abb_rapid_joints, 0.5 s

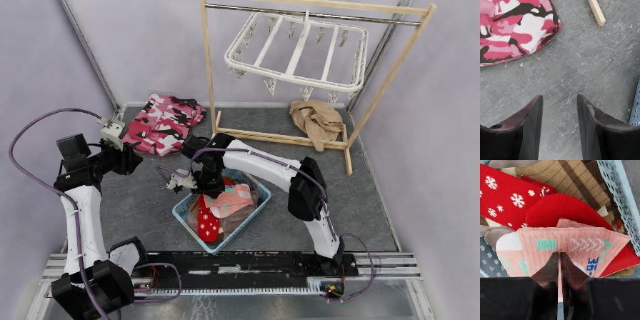R joints 59 120 112 -71 -15 -43, 194 71 129, -14 29 -95, 96 27 -6, 2. L joints 24 53 52 -35 43 27, 278 312 237, 81 -39 -43, -43 -90 1, 32. Camera -193 1 891, 57 -2 -82, -1 -100 2
T_ROB_R: MoveAbsJ [59.5,120.2,112.2,-71.5,-14.8,-43.5], vmax, fine, tool0;
T_ROB_R: g_MoveTo 2.2;
T_ROB_L: MoveAbsJ [24.2,52.9,51.8,-35.3,43.1,27.0], vmax, fine, tool0;
T_ROB_L: g_MoveTo 32.3;

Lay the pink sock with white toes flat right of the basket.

T_ROB_R: MoveAbsJ [52.7,96.2,94.8,-50.0,-28.2,-38.7], vmax, fine, tool0;
T_ROB_R: g_MoveTo 0.0;
T_ROB_L: g_MoveTo 31.4;
